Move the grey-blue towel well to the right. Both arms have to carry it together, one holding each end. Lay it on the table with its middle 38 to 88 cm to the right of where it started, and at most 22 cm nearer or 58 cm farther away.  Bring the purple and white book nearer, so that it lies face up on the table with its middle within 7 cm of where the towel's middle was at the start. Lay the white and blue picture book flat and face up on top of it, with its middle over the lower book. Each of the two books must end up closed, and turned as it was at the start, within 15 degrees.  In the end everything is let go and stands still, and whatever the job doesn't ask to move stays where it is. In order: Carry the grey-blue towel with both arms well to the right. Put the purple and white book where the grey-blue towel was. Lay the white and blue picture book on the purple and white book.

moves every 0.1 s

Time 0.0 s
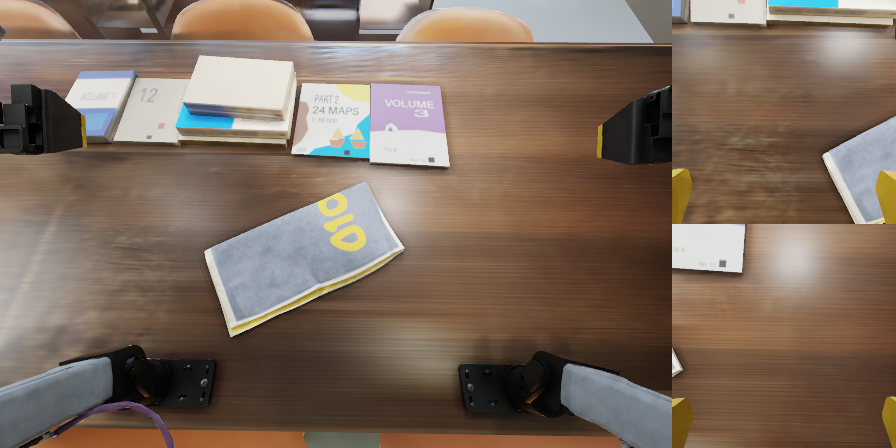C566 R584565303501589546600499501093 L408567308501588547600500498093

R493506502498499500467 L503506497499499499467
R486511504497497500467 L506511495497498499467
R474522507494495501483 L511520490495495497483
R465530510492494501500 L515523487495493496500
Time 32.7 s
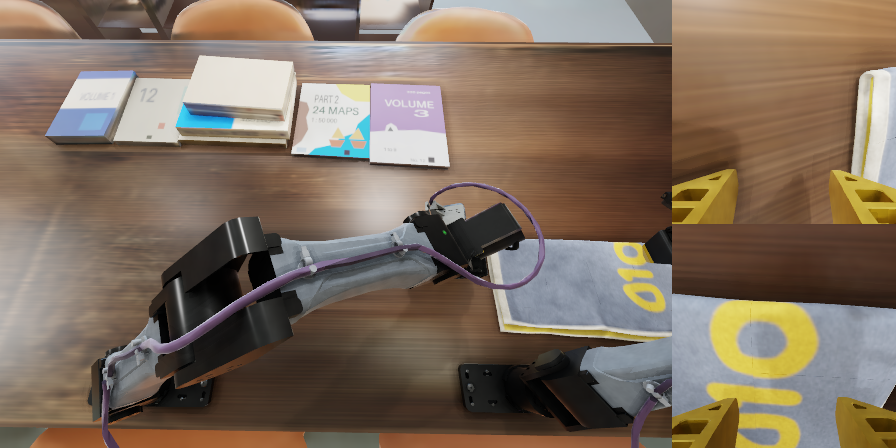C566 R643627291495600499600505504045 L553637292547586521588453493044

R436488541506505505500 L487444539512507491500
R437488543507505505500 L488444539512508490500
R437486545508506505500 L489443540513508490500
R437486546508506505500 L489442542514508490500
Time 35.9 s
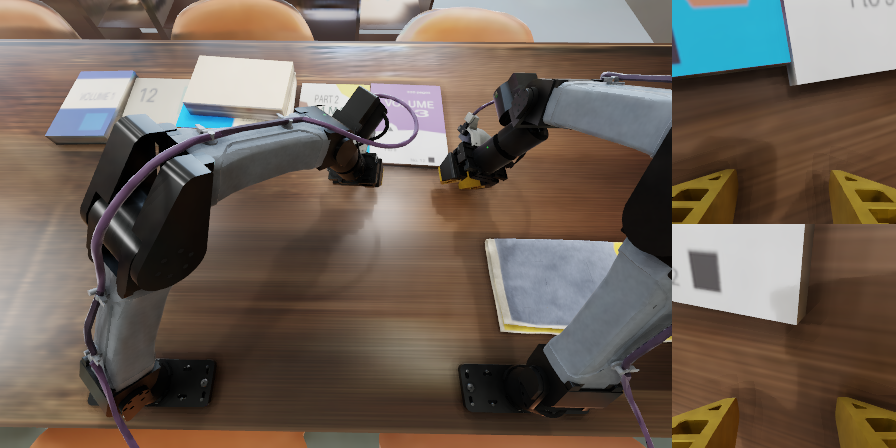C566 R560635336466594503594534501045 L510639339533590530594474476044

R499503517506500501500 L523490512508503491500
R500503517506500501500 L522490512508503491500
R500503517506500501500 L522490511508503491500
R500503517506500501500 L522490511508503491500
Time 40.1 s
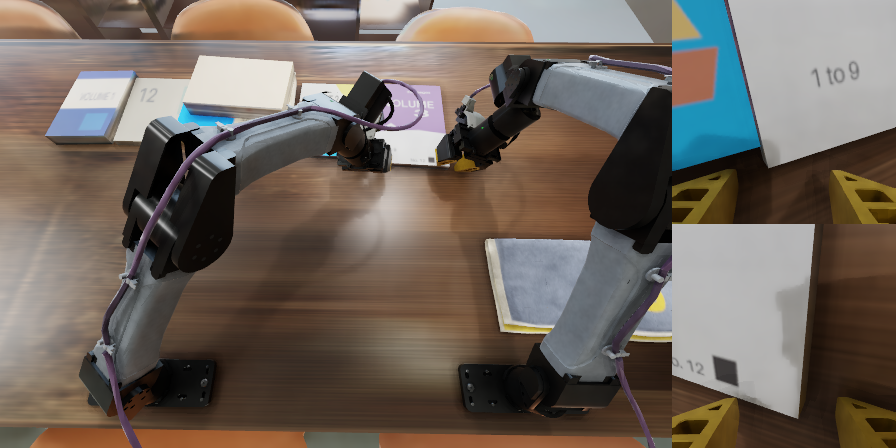C566 R560635348465593505593535499045 L516638348538587530591470472044

R501503518505499500500 L502485522505499497500
R499504514505499500500 L504487525505499497500
R499505511505499499500 L504488522505499497500
R499507511505499499500 L504490518506499497500
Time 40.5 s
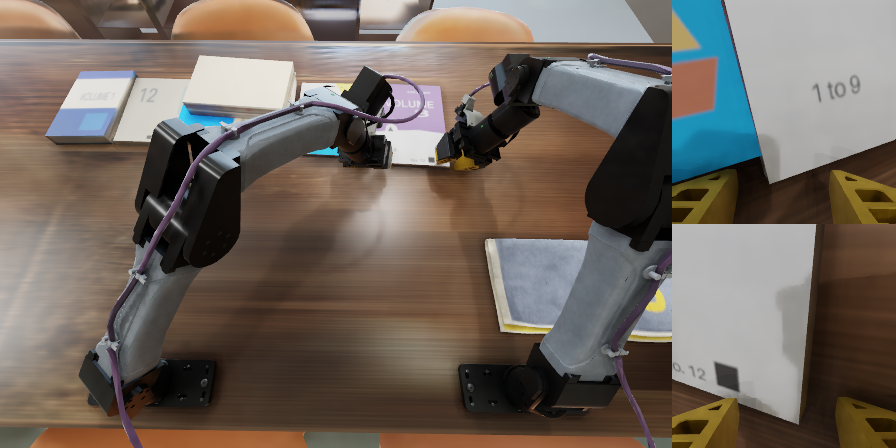C566 R560635349465593505593536499045 L517638350538588529591469472044

R499507511505499499500 L502489517506498497500
R499507510505499499500 L502490517507498497500
R499507511505499499500 L502490517507498497500
R499507511505499499500 L502490517507498497500
R499507510505499499500 L502489517507498497500
R499507511505499499500 L502489517506498497500
R499507510505499499500 L502489517506498497500
R499507511505499499500 L502489517506499497500
R497505510505499499500 L504489514507498497500
R495504510505499499500 L506490511507498497500
R494503510505499499500 L508490508507498497500
R492501510505499499500 L510490504506498497500
R490500510505499499500 L512490501506498497500
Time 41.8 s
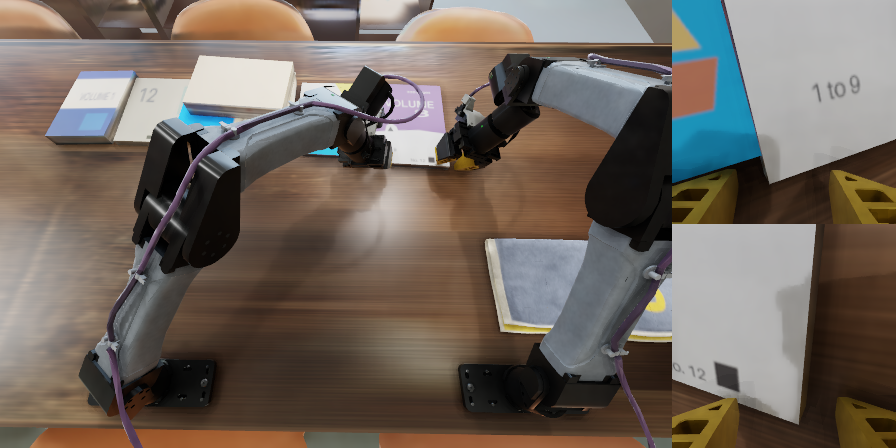C566 R560635349465593505593536499045 L517638350539588529591469472044

R488499510505499499500 L513490500506498497500
R486500510505499500500 L515491500506498497500
R486500510505499500500 L519491500505498498500
R489501510505500500500 L522492500505498497500
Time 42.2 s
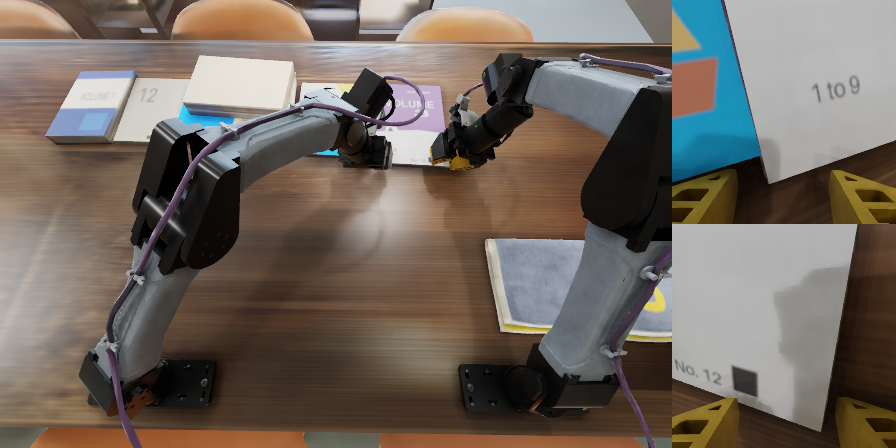C566 R557635349465593505594535500045 L517638350538587531591470472044

R490502510504500500500 L526492500505498497500
R485500509505498503500 L532486498505501493500
R480498509506496506500 L538479495506504489500
R477496508506495509500 L542473492506506485500
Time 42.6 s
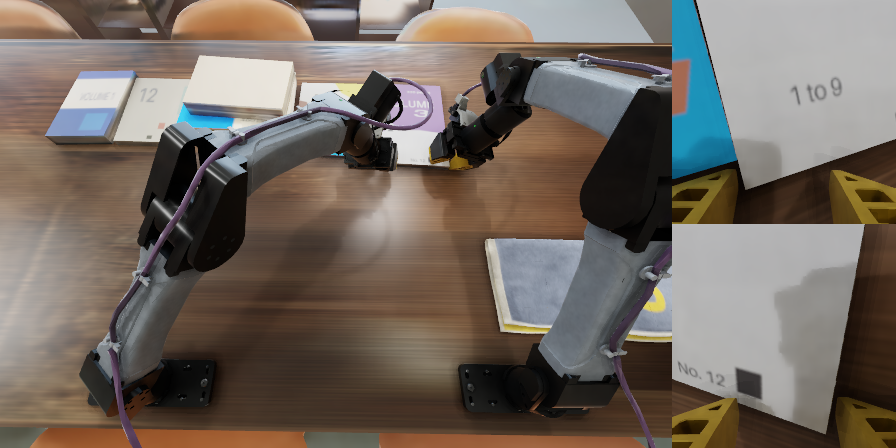C566 R557635349465593506594535500045 L519638350538587532591471472044

R472494508506494512500 L548467491506509482500
R471491508506494513500 L550461490507509481500
R471487508506494513500 L551454490507509481500
R471483508507494513500 L553448490507510480500
R470479508507494513500 L555442490507510480500
R470475505507493514500 L556434487507510479500
R470470503507493514500 L558427483508510479500
R470464497507493514500 L558420478508510478500
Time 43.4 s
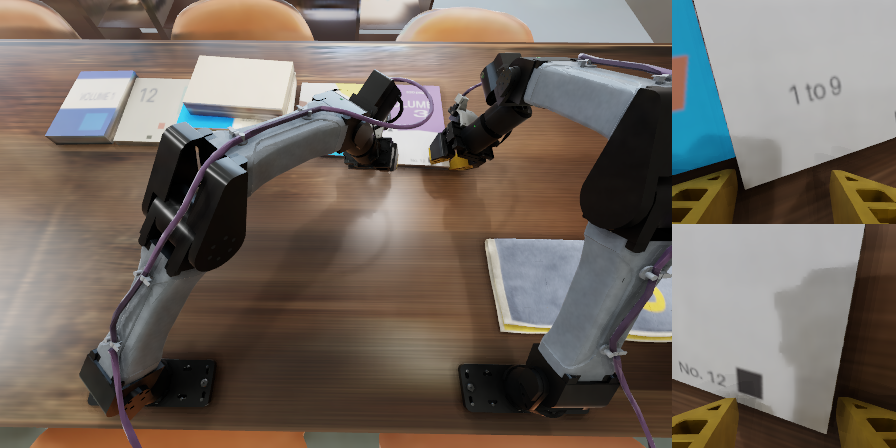C566 R557635349465593505593535501046 L519638349537587531591471472045

R470458491507494515500 L559413473508511477500
R470452485506494515500 L560406468509511477500
R470446483507494515500 L560399465509511476500
R469447492509494515500 L560399473511510475500
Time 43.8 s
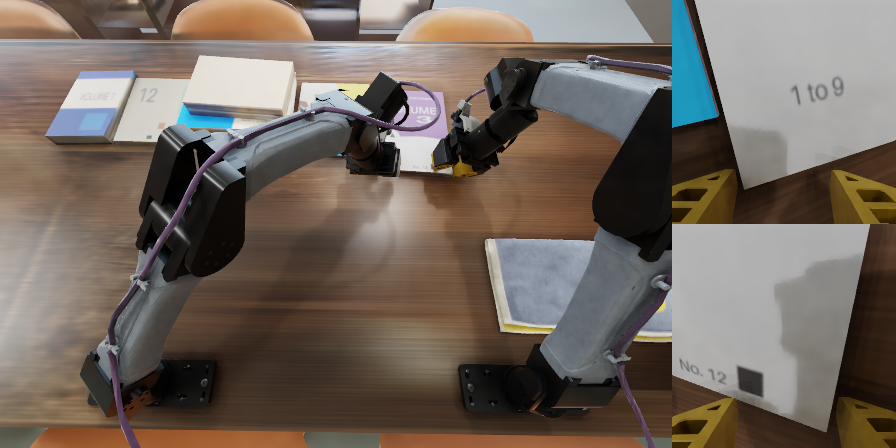C566 R557632343464593501593536499046 L520636343535590527592472473045

R468451500511494515500 L559403480512510474500
R467458507511494515500 L558409486513510473500
R467462508511494515500 L558413488514510474500
R467463508511494515500 L558414488514510474500
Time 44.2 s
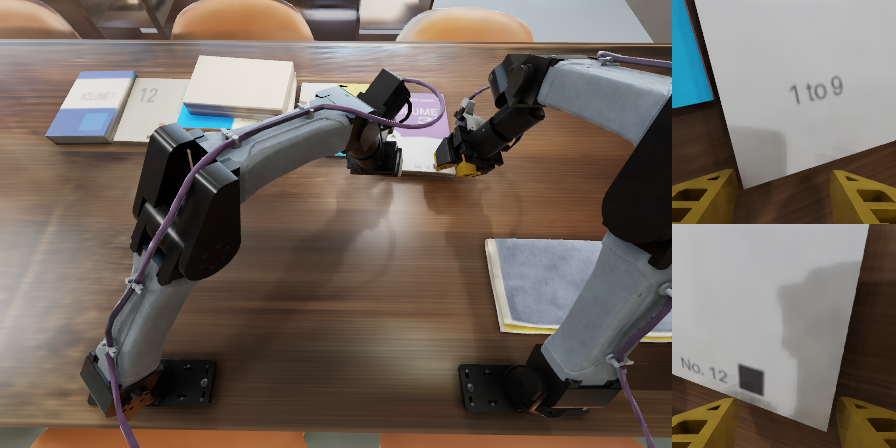C566 R557630341464593501593536499046 L520635342535590526592472473045

R467463509511494515500 L558414489514510474500
R467463509511494515500 L558414489514510474500
R467462509511494515500 L559413489514510473500
R467463504511494515500 L558413484514510473500
R467463500511494515500 L558412480513510473500
R467462492512494515500 L558411472513509473500
R467460490513494515500 L558409470514508471500
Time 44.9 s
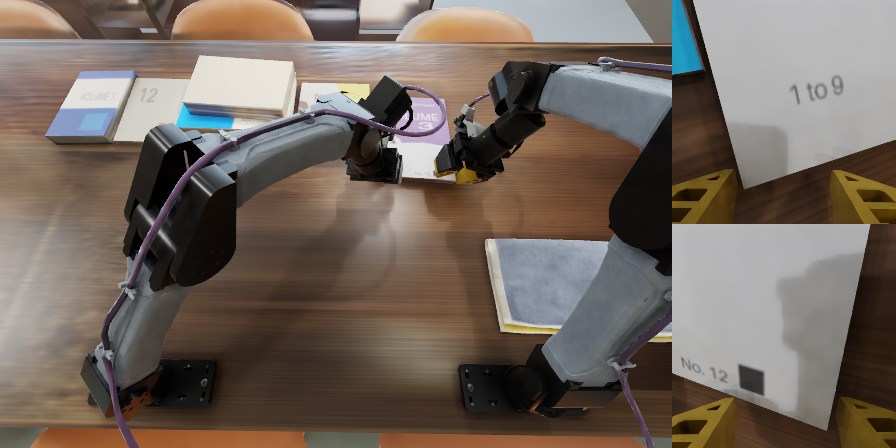C566 R557631336464593499593536498046 L520635337535591524592472472045

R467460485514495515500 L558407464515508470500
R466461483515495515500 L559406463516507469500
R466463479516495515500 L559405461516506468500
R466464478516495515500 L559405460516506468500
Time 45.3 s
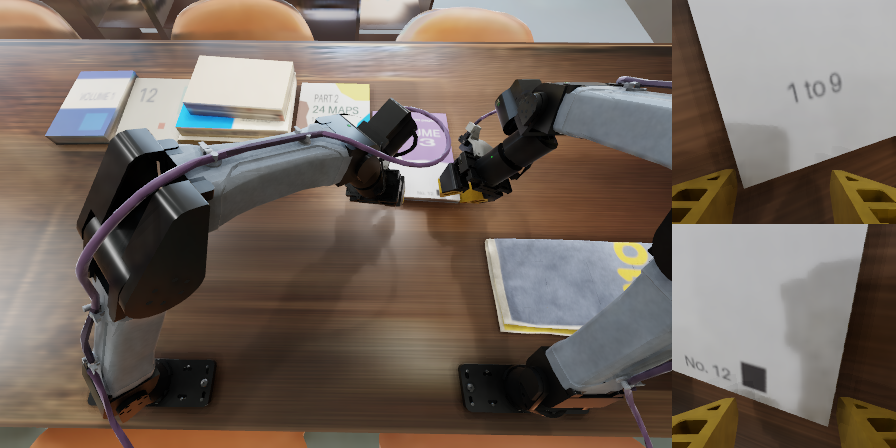C566 R556629323463593498593537498046 L519634323535591522592472472045

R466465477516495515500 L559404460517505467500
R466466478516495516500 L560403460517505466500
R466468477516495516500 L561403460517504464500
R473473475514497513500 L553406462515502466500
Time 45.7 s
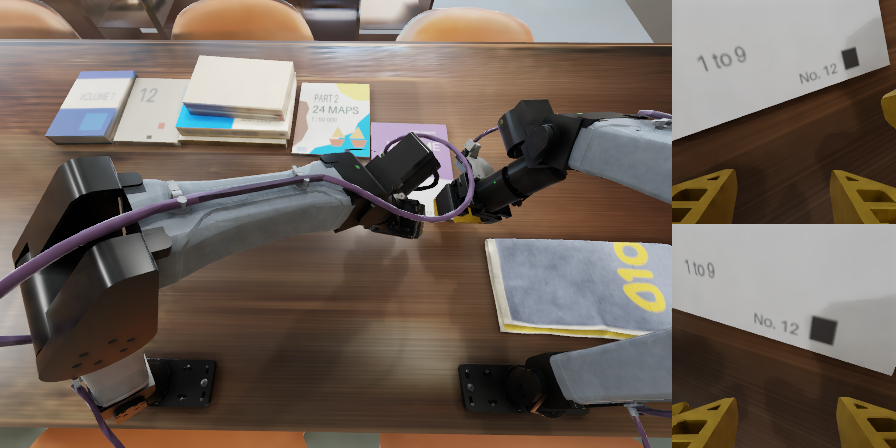C566 R550625309455589501589545504046 L528627305546586522586463464045

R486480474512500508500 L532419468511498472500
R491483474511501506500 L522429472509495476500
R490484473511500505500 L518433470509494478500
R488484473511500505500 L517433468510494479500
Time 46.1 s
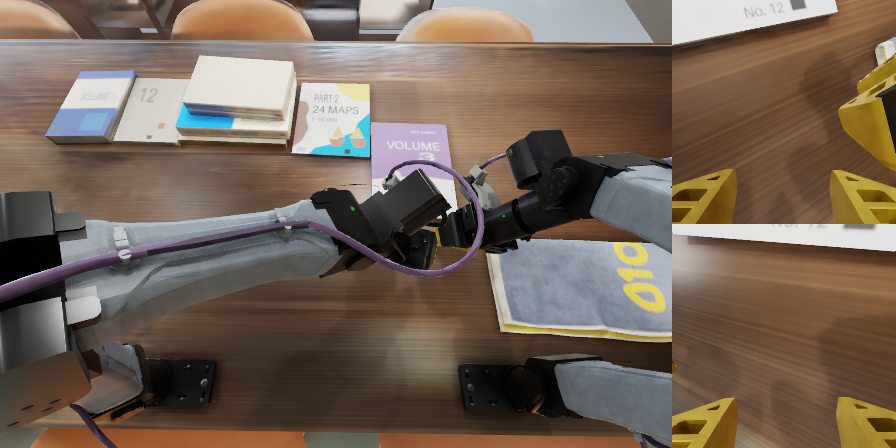C566 R548624294452588502588548505046 L529624291551583521583458464045

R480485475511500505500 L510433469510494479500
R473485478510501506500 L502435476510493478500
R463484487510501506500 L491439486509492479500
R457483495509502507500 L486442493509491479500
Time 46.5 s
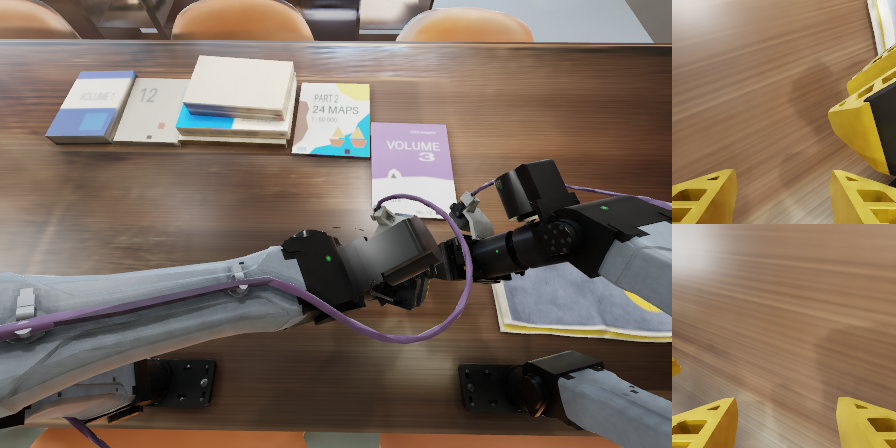C566 R540622282450587502586549509046 L522622279553582522583457464045

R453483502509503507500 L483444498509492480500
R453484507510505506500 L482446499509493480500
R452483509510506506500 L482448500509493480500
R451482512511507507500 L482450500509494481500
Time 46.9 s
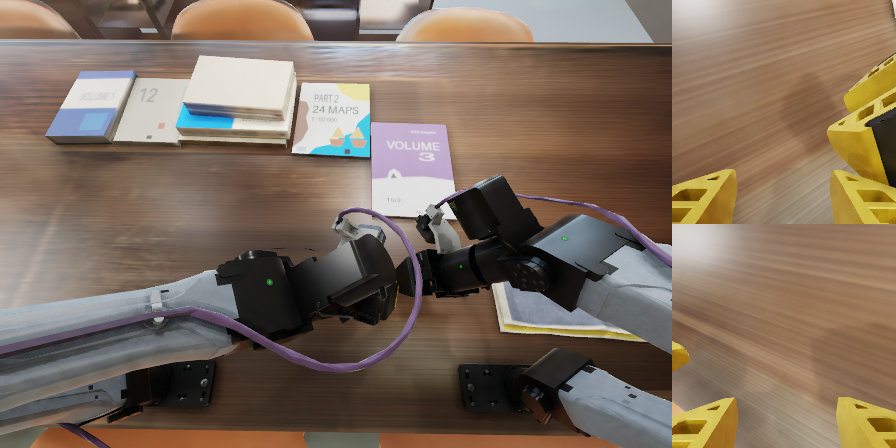C566 R525621276448586500585551512046 L509622274553582524583456466045

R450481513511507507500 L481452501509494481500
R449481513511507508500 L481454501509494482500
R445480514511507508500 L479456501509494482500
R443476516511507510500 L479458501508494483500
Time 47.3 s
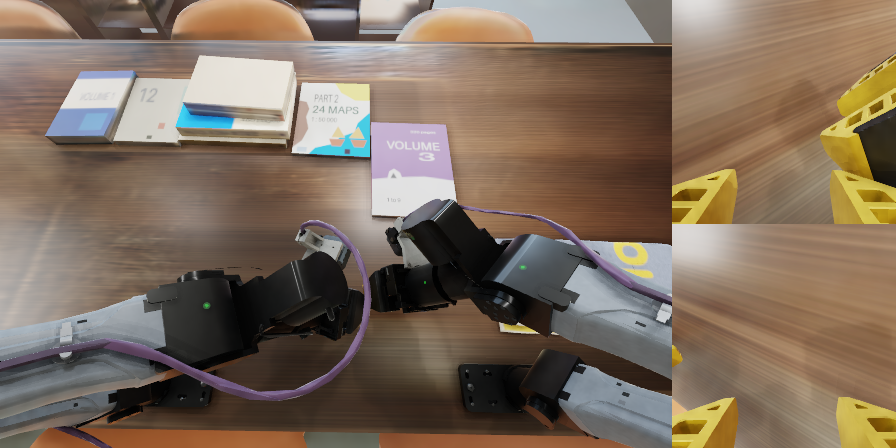C566 R513623271449586499585550513046 L498621270555580525582454466045

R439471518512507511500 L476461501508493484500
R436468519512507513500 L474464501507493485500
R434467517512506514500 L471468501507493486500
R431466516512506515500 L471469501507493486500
